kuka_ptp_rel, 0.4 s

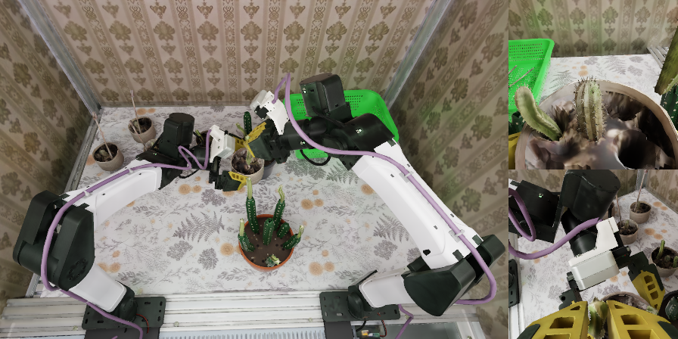R joints 29 83 91 -45 -38 -15, 285 -22 356, 25 84 -49, 92 -36 -14, 11. L joints -26 95 63 2 61 27, 308 -11 234, -1 -97 -24, -100 1 -1, 83. Camera -91 -12 840, 54 -3 -84, -3 -100 2

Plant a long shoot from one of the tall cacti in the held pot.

R: PTP_REL {A1 -0.04, A2 -0.11, A3 -2.44, A4 2.16, A5 -0.07, A6 -0.02}
R: GRIP(6.4)
L: GRIP(72.2)
